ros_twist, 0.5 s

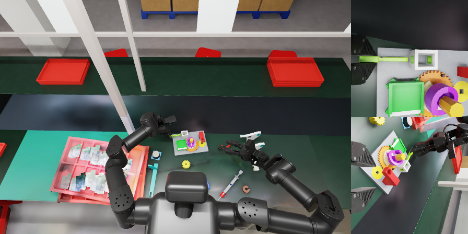R 422 -267 183, 54 65 -53, 77 -64 0, 38. L 551 99 41, 5 -30 -95, -99 -17 0, 12. Camera -89 12 1319, 53 3 -85, 3 -100 -2

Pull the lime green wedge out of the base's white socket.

right_twist: {linear: {x: 0.000, y: 0.000, z: 0.000}, angular: {x: 0.00, y: 0.00, z: 0.00}}
right_gripper: {position: 0.039}
left_twist: {linear: {x: -0.044, y: 0.024, z: 0.014}, angular: {x: -0.16, y: -0.06, z: 0.45}}
left_gripper: {position: 0.000}
